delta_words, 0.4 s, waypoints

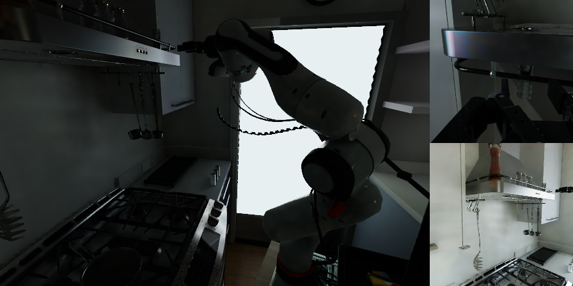R -119 -110 875, -86 -1 51, -51 0 -86, 49. Camera 694, 0 30 96, 100 0 0

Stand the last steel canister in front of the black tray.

R left 44 up 51 cw 4 close 1
